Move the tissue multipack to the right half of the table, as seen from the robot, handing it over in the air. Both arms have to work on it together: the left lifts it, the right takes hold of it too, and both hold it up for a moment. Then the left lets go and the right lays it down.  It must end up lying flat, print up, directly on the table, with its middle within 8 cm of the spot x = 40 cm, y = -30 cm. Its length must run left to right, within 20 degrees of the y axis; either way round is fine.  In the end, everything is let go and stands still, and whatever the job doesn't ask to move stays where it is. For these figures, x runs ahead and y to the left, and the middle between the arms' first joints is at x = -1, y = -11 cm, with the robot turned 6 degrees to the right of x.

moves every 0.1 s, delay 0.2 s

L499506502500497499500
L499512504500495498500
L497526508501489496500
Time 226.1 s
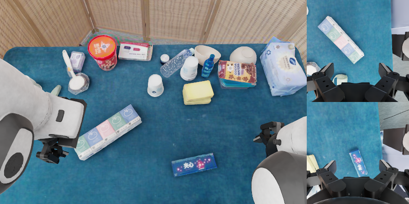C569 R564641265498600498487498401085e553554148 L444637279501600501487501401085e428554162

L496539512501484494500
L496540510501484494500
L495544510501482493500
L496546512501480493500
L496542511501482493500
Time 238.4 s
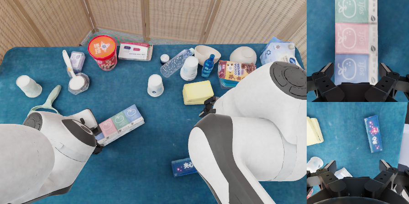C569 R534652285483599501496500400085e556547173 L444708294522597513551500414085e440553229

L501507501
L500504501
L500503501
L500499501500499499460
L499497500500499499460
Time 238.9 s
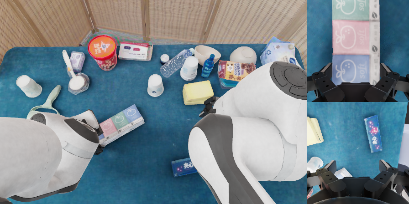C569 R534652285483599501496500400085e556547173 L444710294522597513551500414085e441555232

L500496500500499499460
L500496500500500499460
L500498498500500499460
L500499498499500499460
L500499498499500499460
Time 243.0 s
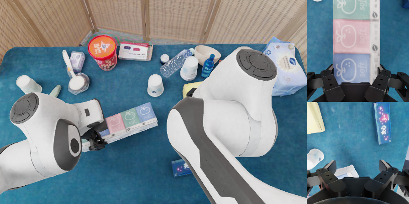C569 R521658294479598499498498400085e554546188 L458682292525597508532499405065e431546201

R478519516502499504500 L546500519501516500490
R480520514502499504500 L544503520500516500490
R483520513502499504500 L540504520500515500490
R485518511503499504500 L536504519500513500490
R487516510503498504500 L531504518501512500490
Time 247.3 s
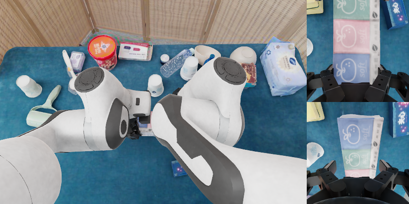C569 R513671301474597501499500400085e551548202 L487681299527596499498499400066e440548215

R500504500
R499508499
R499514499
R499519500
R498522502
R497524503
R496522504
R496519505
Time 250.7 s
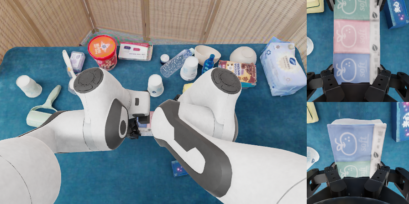C569 R514680300474596500499500400065e550550208 L487681300527596499498500400072e440548214

L494493496
R500495501 L489489494
R506493501 L484477494
R511494500 L479467494498499502500
R514494499 L476469494498498502500
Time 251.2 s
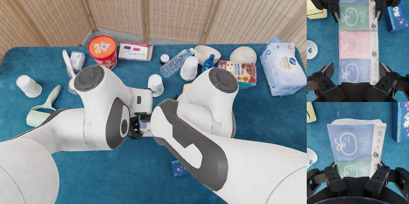C569 R513682300474596499500499400065e550551209 L489676300528596501497502400085e438548211

R528495498 L469469494498498503500
R541495497 L463471494497498503500
R544494496 L462477493497498503500
R550495495 L459482495497498503500
R551496492501501501490 L457487495497498503500
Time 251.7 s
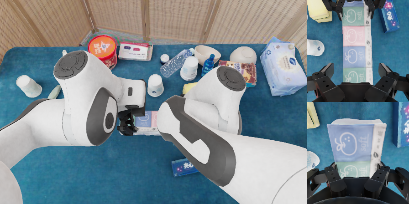C569 R521682302473596499500499400065e551551210 L483662301529596501497502400085e434546202

R552496490 L455490495497499503500
R552502489 L461494495498499503500
R550506489 L466498494498500503500
R547511490 L472500494498500503500
R540520491 L478504493498501503500
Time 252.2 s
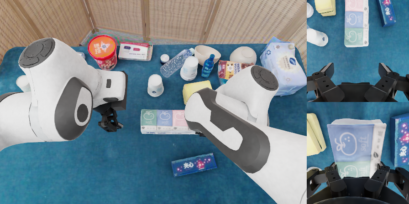C569 R540684302474596499500499400065e555551210 L472655302529596502499502400085e430546196

R535530493 L482507493498501503500
R530537495 L484508493497501503500
R522531497 L485509493497501503500
R516531499 L485509493497501503500
R511529501 L485509494498500503500
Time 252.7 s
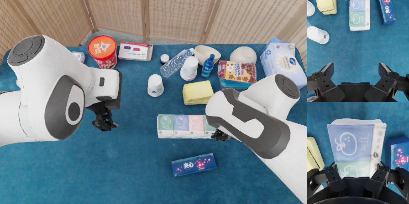C569 R552693299472596498500498400065e557553215 L471654301529596502499502400085e430546194

R509527503 L487508495
R508525504 L491507496
R508522504 L496505496
R507517504 L500503497
R506514504
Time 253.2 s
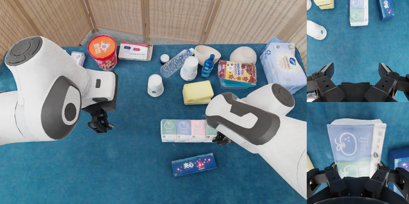C569 R554702298472596498501498400065e558556222 L467656300526597500499500400085e429546194

R505512504
R504511504 L502499501
R503510504 L502499501
R503511504 L502499501
R503508503 L502499501
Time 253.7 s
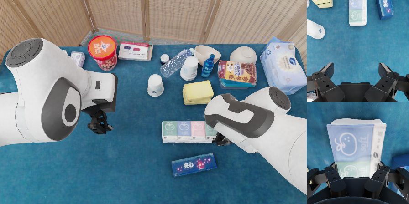C569 R555707299472596498501498400065e559558226 L467657300526597499499500400085e429546194

R504505503 L501499501
R504505502
R504505502
R504505502
R504505502
R504505501
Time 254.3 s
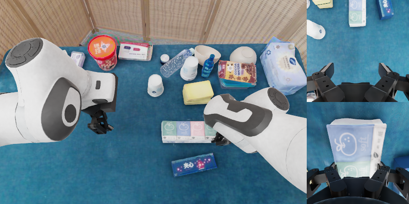C569 R555708299472596498500498400065e559559227 L467656300526597499498500400085e429546194

R503504500
R502504498
R502503498
R502503498
R502502497499500500519
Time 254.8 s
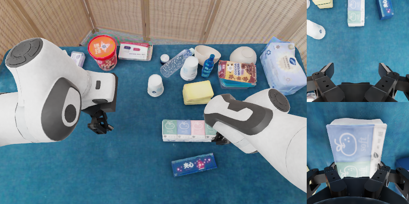C569 R556708300472596500499500400066e559559227 L467656300526597500498500400085e429546194

R501502496499500500519
R501501495499500500519
R501500494500500500513
R500492496
R500484497
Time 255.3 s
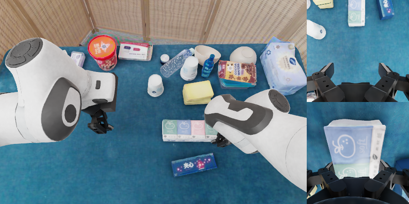C569 R556709299472596499499499400085e559559227 L467656300526597500499500400085e429546194

R500468497
R500452496
R501433494
R502419490
R502423486
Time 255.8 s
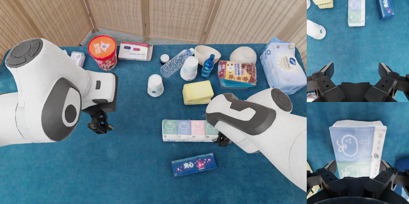C569 R557704301472596501500501400085e559557223 L467656300526597500499500400085e429546194

R501431483
R500454481497502499500
R500473480496502499500
R500486481496502499500
R501492483496501499500
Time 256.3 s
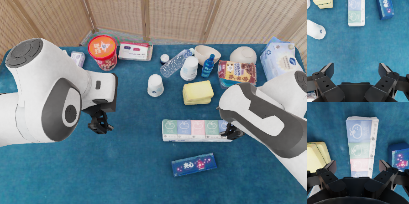C569 R557683302471596503500503400085e559551210 L467656300526597500499500400085e429546194

R501493484496501499500
R501492486497501499500
R500491489
R499491492
R498493495
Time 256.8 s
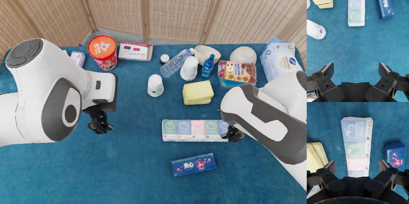C569 R558683299472596500500500400085e559550208 L467656300526597500499500400085e429546194

R497497498
R498500500
R499502501
R500503502
R501503502
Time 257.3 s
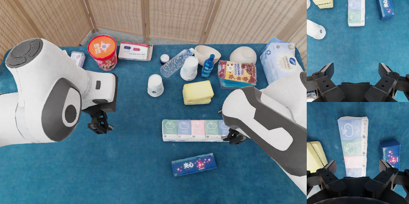C569 R557681297472596500499500400085e559549205 L467656300526597500499500400085e429546194

R501503502
R501503502
R501503502
R501503502
R500503502
R501502503
R501501503
R501500503
R501500504
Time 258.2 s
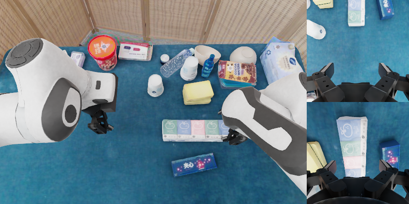C569 R557682297472596499499499400085e559549205 L467656300526597500499500400085e429546194

R501500504
R500500503
R500500502
hold
hold
hold
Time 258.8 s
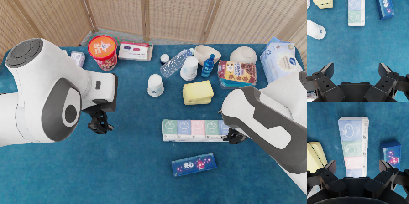C569 R557681298472596500499500400085e559549205 L467656300526597500499500400085e429546194

hold
hold
hold
hold
hold
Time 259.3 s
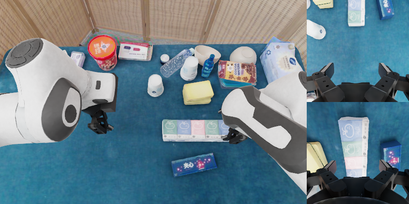C569 R557681298472596500499500400085e559549206 L467656300526597500499500400085e429546194

hold
hold
hold
hold
hold
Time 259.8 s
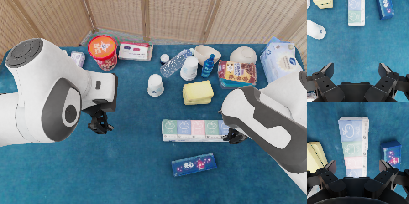C569 R557681298472596500499500400085e559549206 L467656300526597500499500400085e429546194

done
